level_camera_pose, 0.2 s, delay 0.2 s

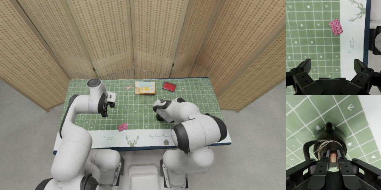R 175 1169 476, -24 96 13, -52 -1 -86, 11. L -247 943 417, 0 100 -2, -1 -2 -100, 85. Camera 1261, 0 87 49, 100 0 0
R544792369476596513448499414011 L438736354500600498499498400085

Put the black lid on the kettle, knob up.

R545794369487599507448500414000
